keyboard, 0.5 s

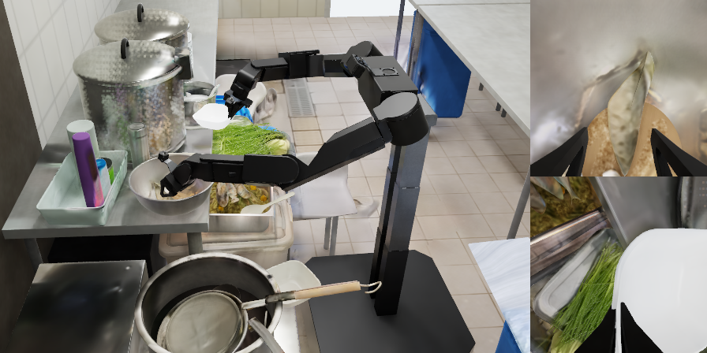R -133 1035 1924, -39 92 -5, -85 -34 40, 3. L -323 1101 1527, -57 78 27, 51 8 86, 55. Camera 1164, 0 56 83, 100 0 0

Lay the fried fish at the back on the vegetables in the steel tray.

R> r1 w1 x3 L> w1
